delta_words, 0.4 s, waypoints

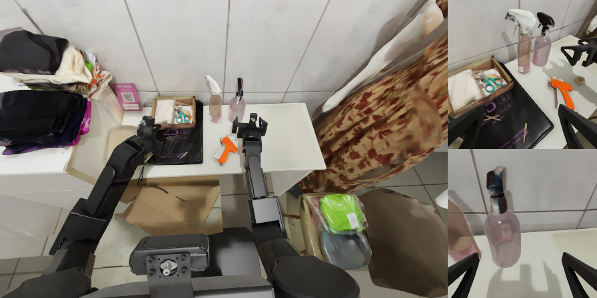R 125 673 493, 2 20 98, 100 2 -2, 98. L -193 580 360, 49 43 76, 84 -1 -54, 85. Camera 816, 2 89 45, 100 -2 0

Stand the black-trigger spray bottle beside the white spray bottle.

R right 5 up 1 near 2 tipnear 1 tipright 1 open 1 L right 0 close 1
